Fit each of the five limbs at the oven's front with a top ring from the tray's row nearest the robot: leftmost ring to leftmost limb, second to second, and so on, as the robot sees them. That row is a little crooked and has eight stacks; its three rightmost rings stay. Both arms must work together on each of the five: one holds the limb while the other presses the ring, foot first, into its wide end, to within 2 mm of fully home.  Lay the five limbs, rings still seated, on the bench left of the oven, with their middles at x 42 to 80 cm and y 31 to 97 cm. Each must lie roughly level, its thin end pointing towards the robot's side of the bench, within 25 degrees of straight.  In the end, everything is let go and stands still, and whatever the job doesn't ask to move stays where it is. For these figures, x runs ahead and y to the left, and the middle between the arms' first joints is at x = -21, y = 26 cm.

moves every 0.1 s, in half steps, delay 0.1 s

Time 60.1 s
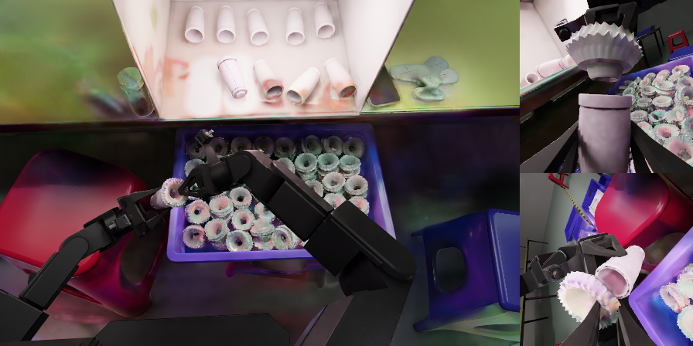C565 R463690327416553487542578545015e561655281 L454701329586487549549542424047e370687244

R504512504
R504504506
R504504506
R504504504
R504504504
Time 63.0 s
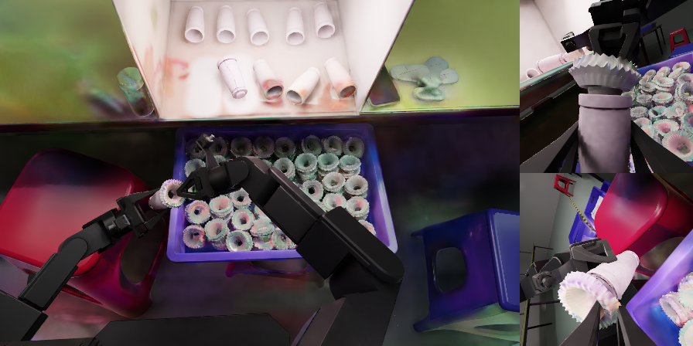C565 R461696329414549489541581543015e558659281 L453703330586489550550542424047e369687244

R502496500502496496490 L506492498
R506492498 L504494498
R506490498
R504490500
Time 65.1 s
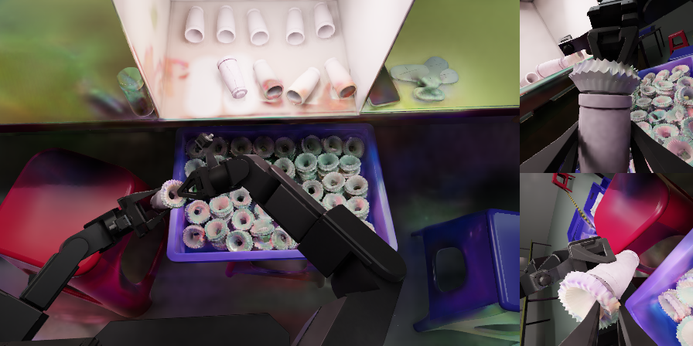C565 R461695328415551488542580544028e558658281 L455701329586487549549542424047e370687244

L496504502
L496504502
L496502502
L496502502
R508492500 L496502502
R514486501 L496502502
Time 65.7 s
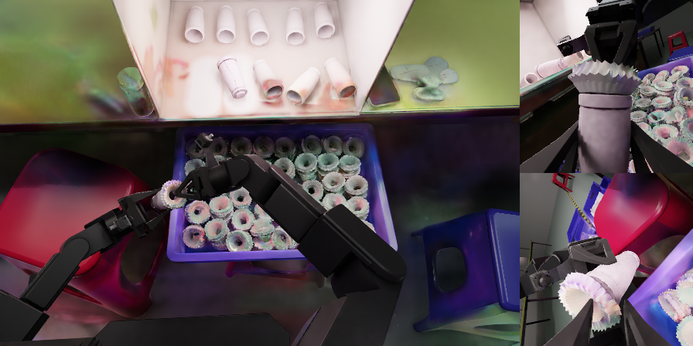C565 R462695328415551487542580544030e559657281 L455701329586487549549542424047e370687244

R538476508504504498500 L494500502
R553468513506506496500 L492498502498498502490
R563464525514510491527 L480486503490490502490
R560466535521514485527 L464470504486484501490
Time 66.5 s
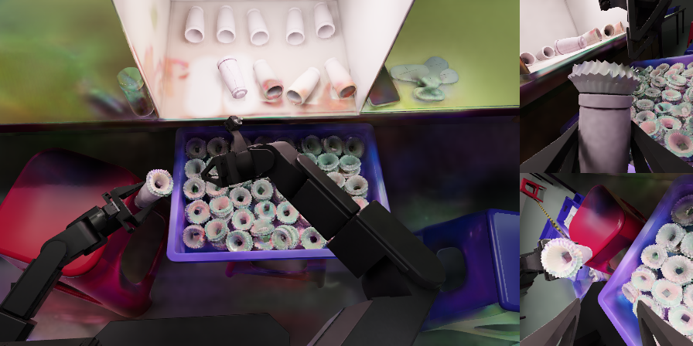C565 R481686340426567513563560550055e570647278 L444695333575504566563527427047e366687237

R535458556527516483500e506486502 L445436525482476501490
R531460558527516483500e502490504 L445438529482476501490
R525462555525516485500 L446440535482476503490
R523462559525516483500 L450438542484476501490
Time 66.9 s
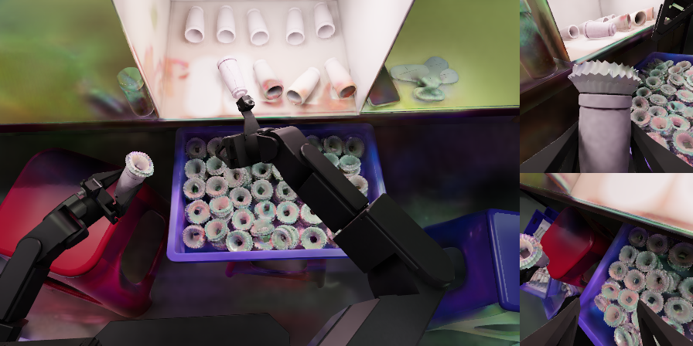C565 R489679352439572534576541550055e571643279 L433689338562522575574514434047e365686236

R517462559525516483500 L453432552486476501490
R515468559523516481500 L457428556486474499490
R505474558523514481500 L465432558486476499490
R501474564525514483500 L471438559484476497490
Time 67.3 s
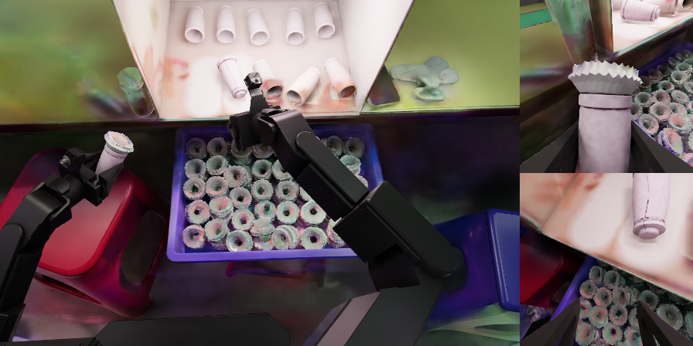C565 R495672365456571555587519545055e570639283 L423682347546538580585507448047e367685243

R503484566521514483500 L467442564484476499490
R505492568521516483500 L469450567482476499490
R497500560515512489500e460512530 L467462570480474501490
R492510550508508492500e463514524 L468472573480474501490
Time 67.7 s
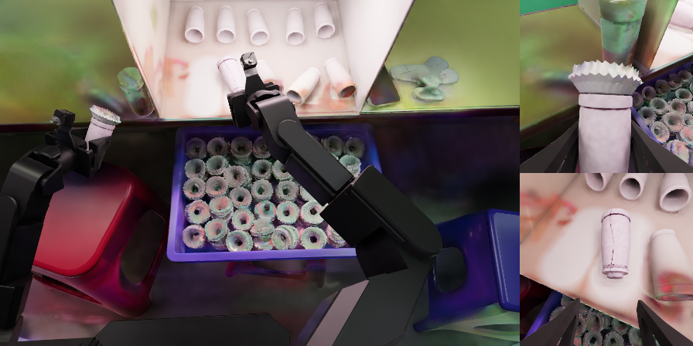C565 R497668378471566569593501538055e564638289 L417674359531551580593501463047e372682256

R494514532502506498500 L472478575478474501490
R499512516 L474484577476474501490
R502502508 L480492577476476501490
R496500504 L484500577476476503490
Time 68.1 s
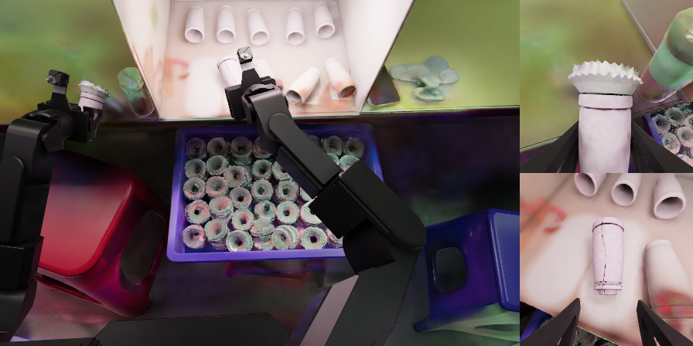C565 R497670382473566570594500535055e561639291 L411671373516565574598498481047e378675272

R494500502 L488512576474476503490
R494498502 L499518572474478503490
R494498502 L502514546484486503490
R494500502 L504518536488492501490
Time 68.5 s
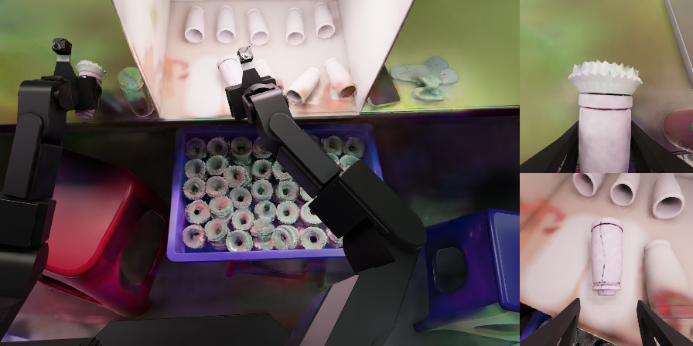C565 R497670382473566570594500535055e561639291 L409673386504576565600498497047e384666285

R496500502 L498524534488490503490
L502520538488490503490
L508504532492494502490
L507506524494498502490
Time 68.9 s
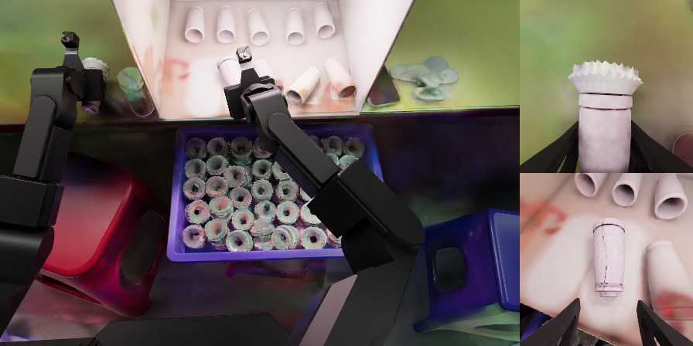C565 R496670382473566570594500535055e560639292 L409678391499581559600499503047e387661290

L503510520
L501510516498498500490
L507506514
L509500516
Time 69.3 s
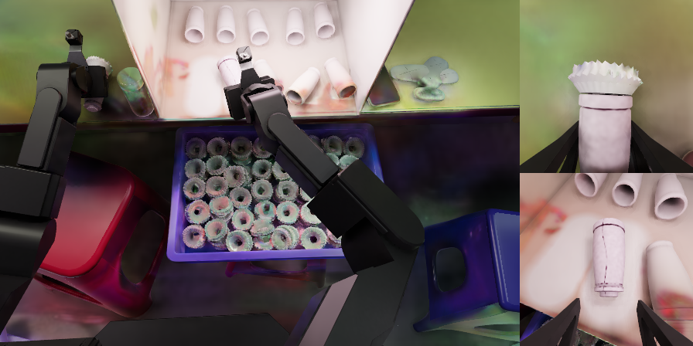C565 R496670382473566570594500535055e560639292 L408681394498582558600499505047e389658293

L507498516500500500490
L505498514
L507496512
L506496508
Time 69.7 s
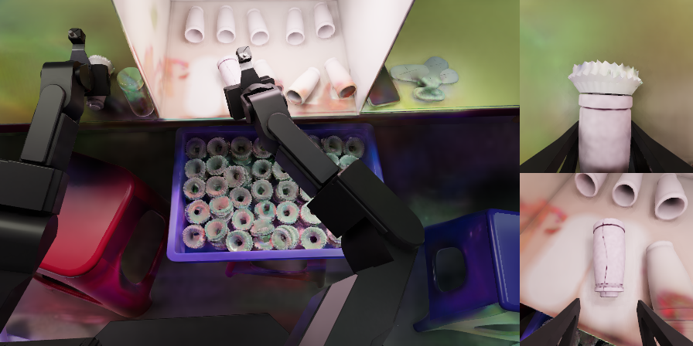C565 R496670382473566570594500535055e560639292 L408682396498582558600499505047e390657294

L504496504
L504494502
L504494502
L504494504
L504494504
L504494502
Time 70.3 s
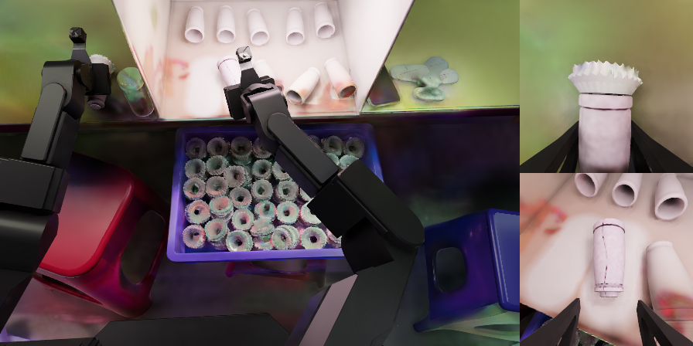C565 R496670383473566570594500535055e560639292 L409682396497582557600499505047e391656294

L504496502
hold
hold
hold
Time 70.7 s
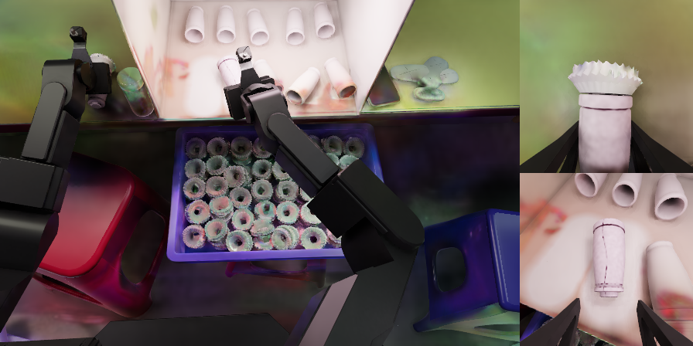C565 R496670383473566570594500535055e560639292 L409681397498582558600499505047e391656295

hold
hold
R498506508502498500505 L500500500498500500516
R493512514502498500505 L500500500500500500516
R491528530500500500500 L500490494500500500514
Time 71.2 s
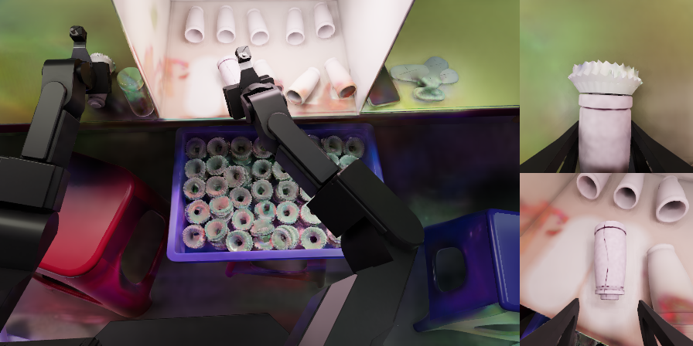C565 R495671384472565571593500536059e558640293 L409681397498582558600499505059e391656295

R484536543502498500500 L501488486
R488542543 L501466476502500498500
R494540536 L500450464504498496500
R503526522 L500450454507496486500
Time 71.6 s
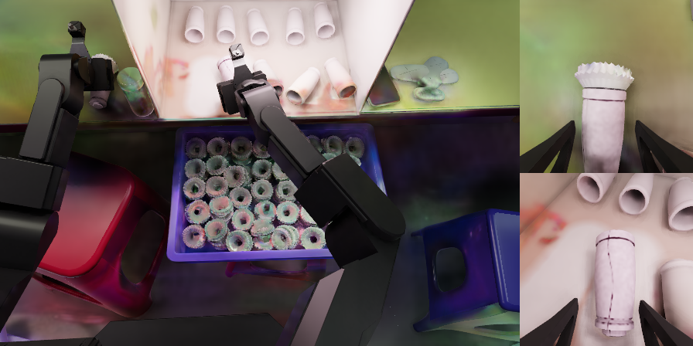C565 R491677392470563572592500538060e553641296 L412673393500582557600497504061e390657294

R506514510 L493460444505496478500
R506504502 L493468436503494472519
L491468433505492470519
R502502500500498500460 L499476430508492468510
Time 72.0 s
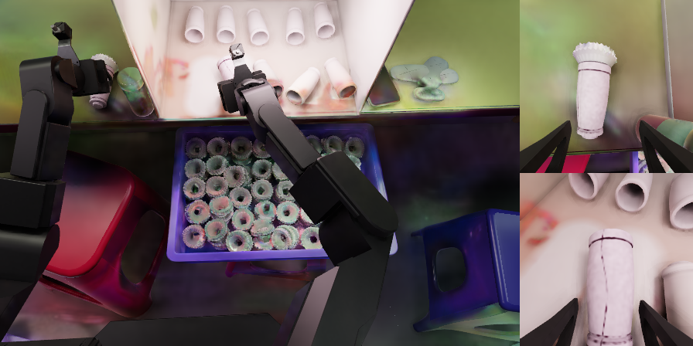C565 R492678393471564571593500537060e551641297 L414666382513581558598480507078e389664288

R502502500500498500460 L501484428505492470500e482548451
R506500498498502500460 L508490424505494470500e480546449
R504498496498500500460 L500488424507494476500
R501482482500498500460 L508496420505494472500
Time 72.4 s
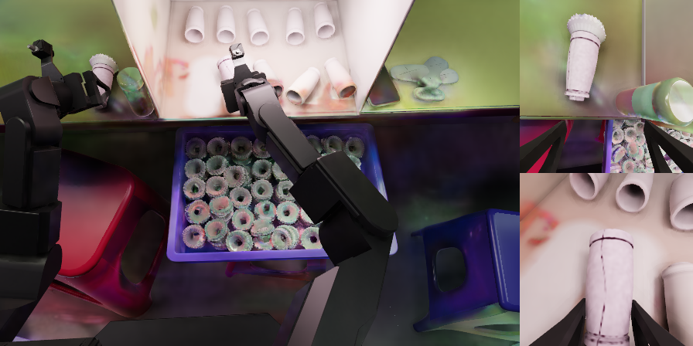C565 R492678393471564571593500537043e552641297 L417663369526575560591460510079e389673280

R499470472500500502460 L510500422504492468500
R494462450498498506490 L518498423504496466500e489540443
R495466436496498508490 L520496423506496468500e479536443
R487472427493498516490 L506502422505492478500
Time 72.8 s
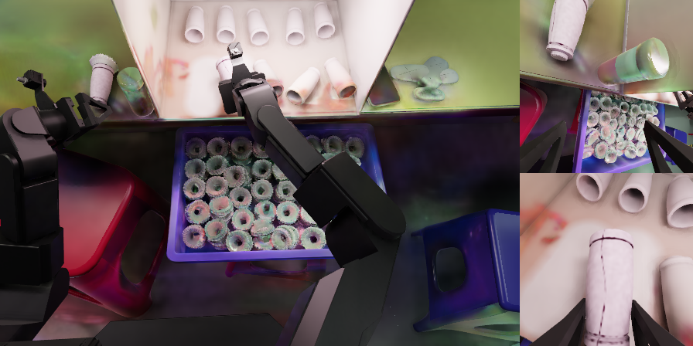C565 R491670386471564571593502536043e555641294 L422662355541566562578439513079e390681270

R482492417489498517490e530536461 L514508419503494474500
R474504415487496517490e522544461 L524508421503496470500e505542428
R472504417489496517490 L522504423504494468500e499536428
R474500421491498518490 L514508423505494474500
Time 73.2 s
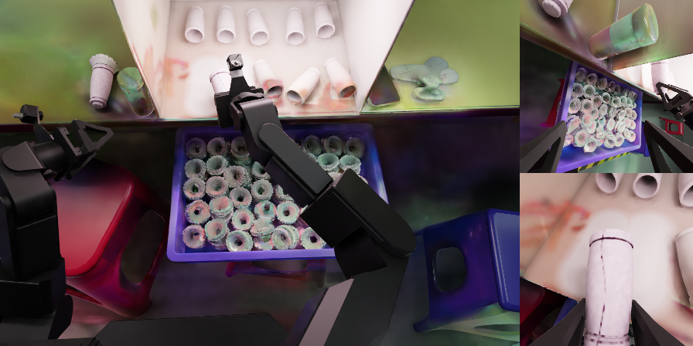C565 R487669372464566566593515535043e559646289 L427663341552556565563424515079e392689257

R472502421489498517490 L522512421503496472500
R468510420487498517490 L528516423502494468500e530536411
R466510422489498517490 L531510429504492468500e526530411
R460510422489498519490 L525518435501492476500
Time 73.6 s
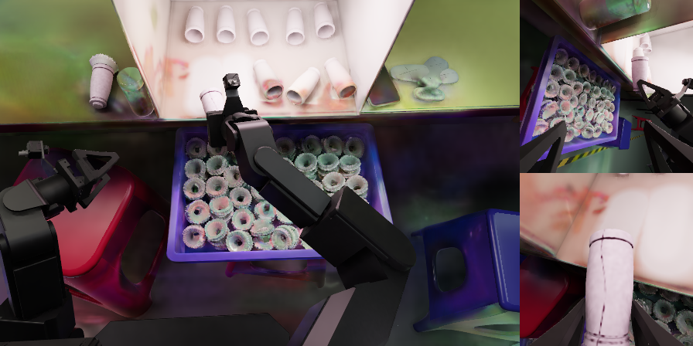C565 R482670359458566562591528531043e560652284 L432665328559542569546412515079e399695242

R456510420487496519490 L543522438501496470500
R450510421487496519490 L546522462500494468500
R446508423489496519490e473554475 L537528480497492472500e545508432
R444510423489496519490e469556472 L520520495499494482500e504504464
